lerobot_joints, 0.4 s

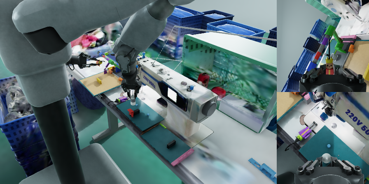R joints 50 57 -118 124 122 -15 30, 351 -94 99, 21 19 -96, 70 -71 1, 22. L joints -4 -13 110 -122 -15 15 -62, 364 267 141, 93 -20 -32, -38 -44 -82, 21. Camera -124 -763 711, 50 65 -58, 80 -61 0
{"right_j1.pos": 50.2, "right_j2.pos": 56.6, "right_j3.pos": -118.4, "right_j4.pos": 124.3, "right_j5.pos": 122.3, "right_j6.pos": -14.8, "right_j7.pos": 29.9, "right_grip.pos": 25, "left_j1.pos": -4.5, "left_j2.pos": -12.6, "left_j3.pos": 109.6, "left_j4.pos": -122.4, "left_j5.pos": -15.0, "left_j6.pos": 14.6, "left_j7.pos": -62.5, "left_grip.pos": 24}

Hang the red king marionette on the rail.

{"right_j1.pos": 47.9, "right_j2.pos": 59.4, "right_j3.pos": -116.3, "right_j4.pos": 123.2, "right_j5.pos": 124.9, "right_j6.pos": -13.5, "right_j7.pos": 32.0, "right_grip.pos": 16, "left_j1.pos": 4.2, "left_j2.pos": -20.4, "left_j3.pos": 106.9, "left_j4.pos": -116.7, "left_j5.pos": -19.9, "left_j6.pos": -1.0, "left_j7.pos": -78.2, "left_grip.pos": 16}
